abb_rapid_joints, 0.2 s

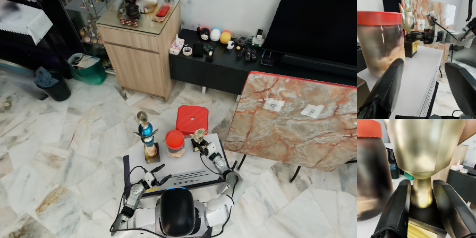R joints -44 -50 90 32 89 -51 16, 405 -128 461, 81 59 2, 59 -81 2, 26. L joints 14 47 -17 -20 -38 -11 -36, 240 63 470, 52 -85 3, -85 -52 -2, 56. Camera -111 0 1526, 54 -2 -84, -7 -100 -2
T_ROB_R: MoveAbsJ [-44.3,-50.2,90.0,31.6,89.0,-50.7,16.4], vmax, fine, tool0;
T_ROB_R: g_MoveTo 26.0;
T_ROB_L: MoveAbsJ [13.5,47.1,-17.1,-19.6,-38.1,-11.4,-36.4], vmax, fine, tool0;
T_ROB_L: g_MoveTo 55.6;

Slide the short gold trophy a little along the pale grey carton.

T_ROB_R: MoveAbsJ [-44.0,-49.9,90.0,31.9,89.1,-50.6,16.5], vmax, fine, tool0;
T_ROB_R: g_MoveTo 0.0;
T_ROB_L: g_MoveTo 56.0;
